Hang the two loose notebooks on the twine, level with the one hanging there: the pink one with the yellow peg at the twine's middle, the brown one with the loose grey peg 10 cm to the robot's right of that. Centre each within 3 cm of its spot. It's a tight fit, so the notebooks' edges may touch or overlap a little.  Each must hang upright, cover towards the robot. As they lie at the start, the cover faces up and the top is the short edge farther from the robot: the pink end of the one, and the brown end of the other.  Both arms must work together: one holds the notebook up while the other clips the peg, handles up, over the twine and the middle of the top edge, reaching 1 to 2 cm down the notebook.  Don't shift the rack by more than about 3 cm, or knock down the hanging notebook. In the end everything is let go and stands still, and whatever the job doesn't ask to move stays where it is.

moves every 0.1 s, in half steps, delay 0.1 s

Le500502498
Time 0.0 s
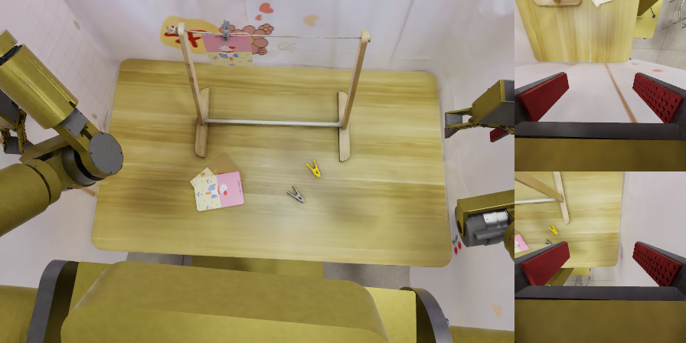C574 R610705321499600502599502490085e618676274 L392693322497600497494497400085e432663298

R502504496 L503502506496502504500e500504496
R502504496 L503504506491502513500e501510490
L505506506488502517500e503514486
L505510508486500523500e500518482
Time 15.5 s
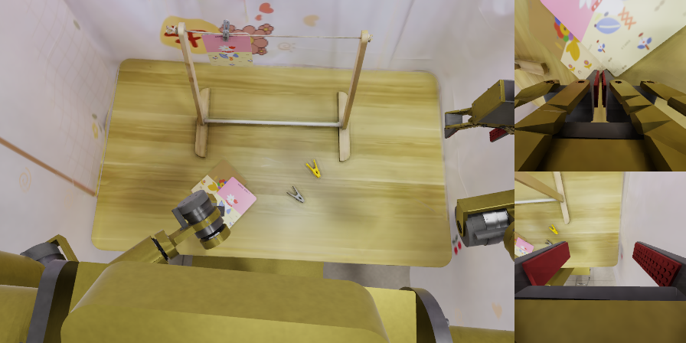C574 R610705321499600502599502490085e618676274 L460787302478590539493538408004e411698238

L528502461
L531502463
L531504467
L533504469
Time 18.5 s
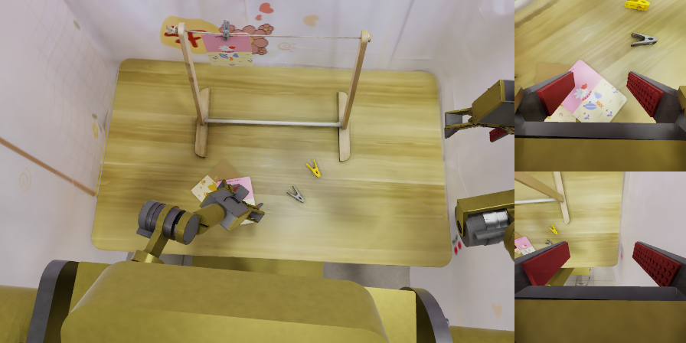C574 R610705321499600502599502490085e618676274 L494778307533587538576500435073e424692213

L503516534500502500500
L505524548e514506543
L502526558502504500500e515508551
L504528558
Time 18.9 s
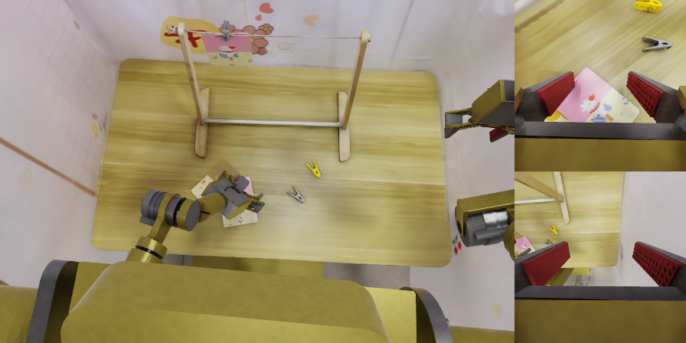C574 R610705321499600502599502490085e618676274 L495783316534587537574499433073e426693220

L502526542500502500500
L501520526
L499518510
L498518502
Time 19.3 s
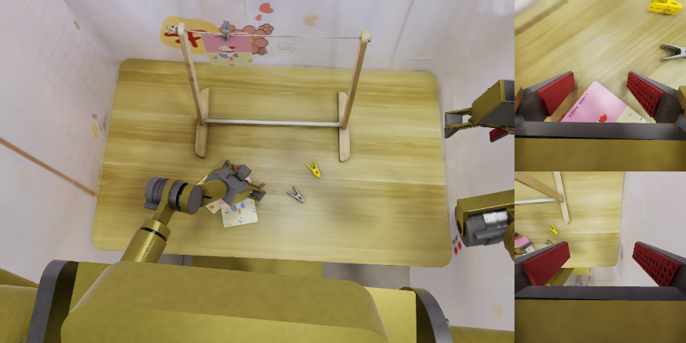C574 R610705321499600502599502490085e618676274 L496788323534586537574499433073e426694227

L498510500
hold
hold
hold
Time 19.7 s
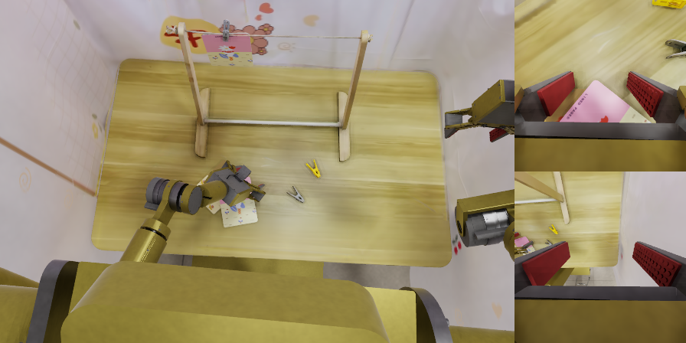C574 R610705321499600502599502490085e618676274 L495789323534586537574499433073e426695228

L500502498
hold
L498502496
L498502498
L498504498
L498504496
L498502496
L498502498
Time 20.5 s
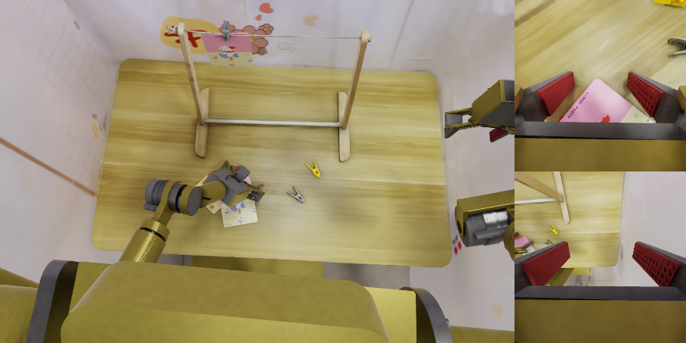C574 R610705321499600502599502490085e618676274 L494790322534586537574499433073e425695227

L498504498
L498504496
L498502496
L498502496
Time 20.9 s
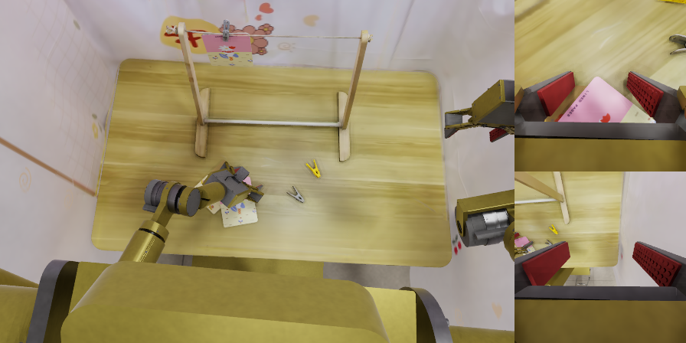C574 R610705321499600502599502490085e618676274 L494790322534586537574500432073e425695227

L498502498
L498502498
L498504496
L498504496
L498504496
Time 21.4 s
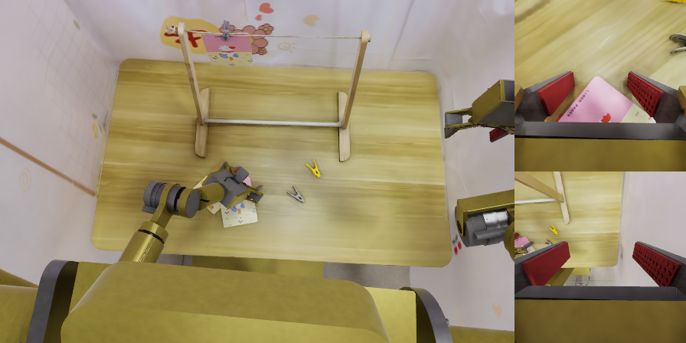C574 R610705321499600502599502490085e618676274 L494790322535586538574500432073e424695227

L500500500
L500500500
L500500500
hold
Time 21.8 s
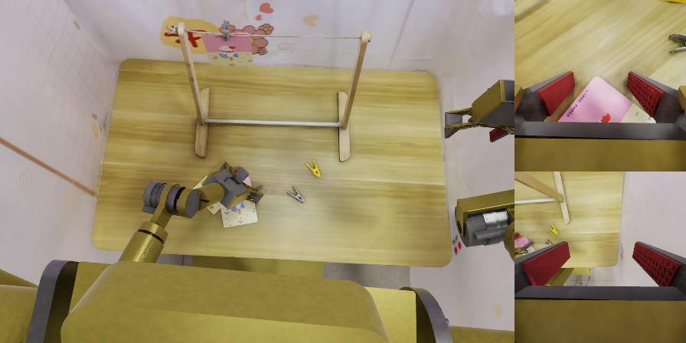C574 R610705321499600502599502490085e618676274 L494790322535586537574500432073e424695226

L495500492
L490498485500502500500
L487498473500500500500
L487500465
L490502459500496500500
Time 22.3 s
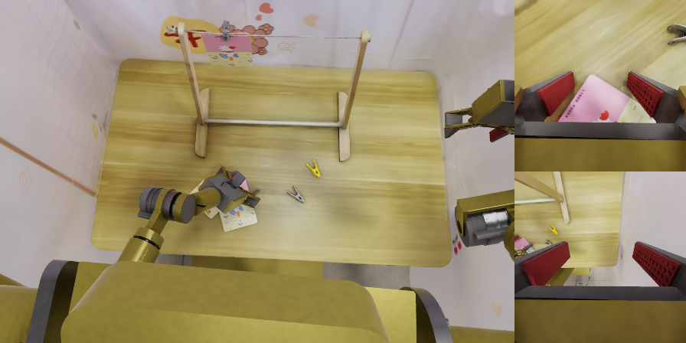C574 R610705321499600502599502490085e618676274 L491790317535586537574500432073e422695221

L490500455500494500500
L491502451498494500500
L491502453498494500500e511480449
L491500453e511478449
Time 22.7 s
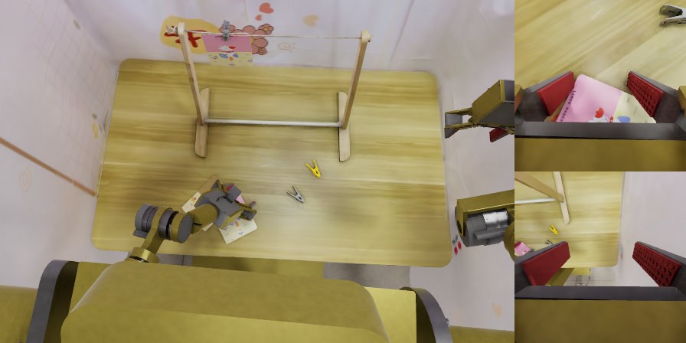C574 R610705321499600502599502490085e618676274 L489790307533586539576500435073e422693212

L491500451500494500500
L491502453500494500500
L493502452498494500500
L493504452
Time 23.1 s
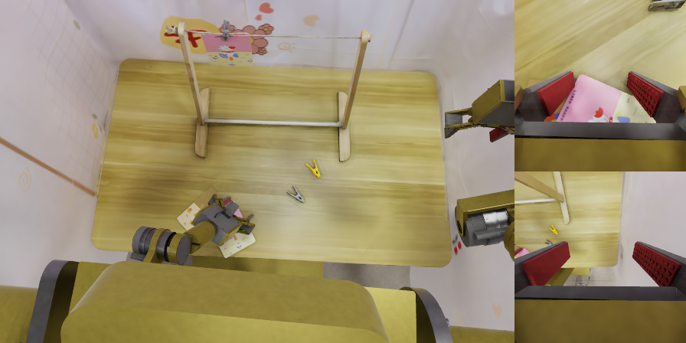C574 R610705321499600502599502490085e618676274 L486790298530586540579501439073e423688201

L493506450500494500500
L493504452500494500500e512468457
L495502450498496500500
L496490462
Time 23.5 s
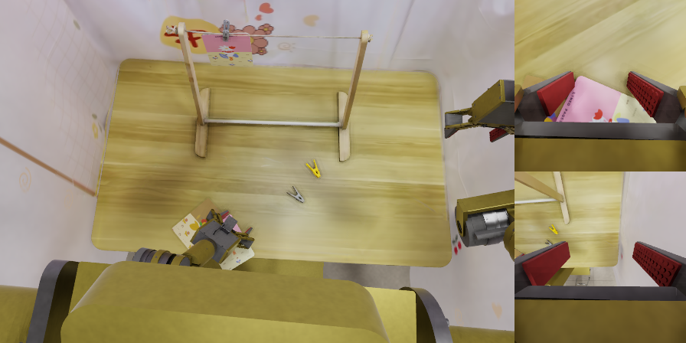C574 R610705321499600502599502490085e618676274 L486790288529586542581501442073e424683193

L498480476500496498500
L497462494
L500448502e518476482
L501456508e517482488
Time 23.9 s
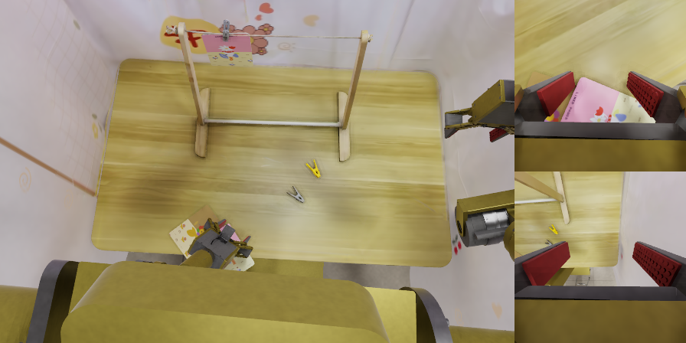C574 R610705321499600502599502490085e618676274 L485784285529586541582500443073e426678188

L500472504
L502486502
hold
hold
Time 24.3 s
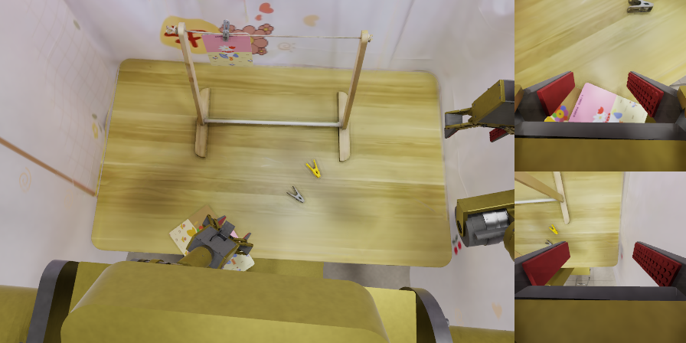C574 R610705321499600502599502490085e618676274 L485780285529586541582500443073e427676186

hold
L498500498e500500500
L497504492496498496500e498500498
L496506484491492493500e494502497
L492508481489488489500e487502493
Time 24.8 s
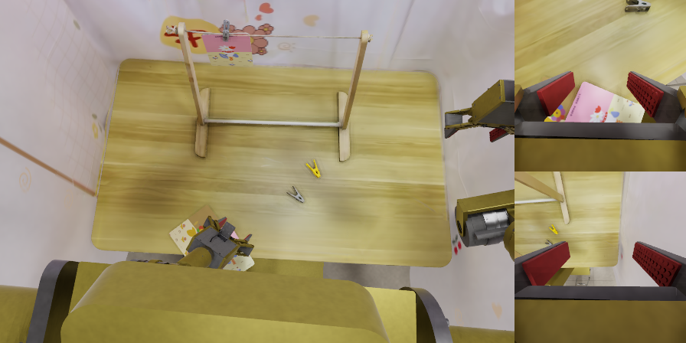C574 R610705321499600502599502490085e618676274 L485780284530587539584496445073e427676186

L491508475488488485500e483502490
L489506473486484481500e481500488
L487504473484480479500e479500486
L484500477486480477500e475500486
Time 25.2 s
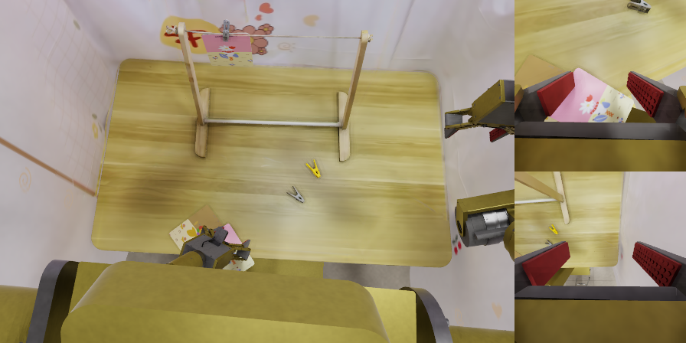C574 R610705321499600502599502490085e618676274 L484782278538586534588478457073e423676184

L486494479486478475500e472500485
L482490484486478475500e473500487
L481484490486478475500e473500487
L476478498488476475500e471498487
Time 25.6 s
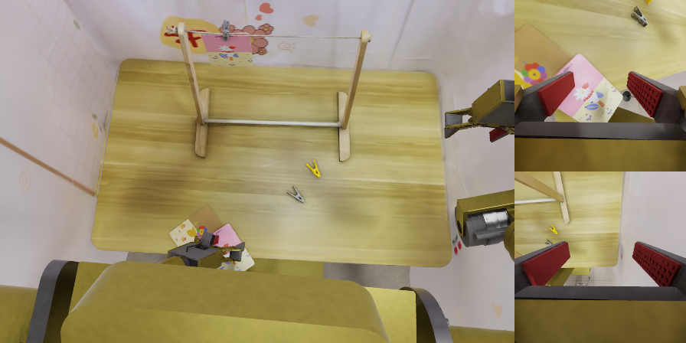C574 R610705321499600502599502490085e618676274 L480779275549581532587457476073e417676181

L474472505491478475500e470498485
L475468507491478475500e471498487
L473466511494480477500e473498489
L473464515496482478500e475498490
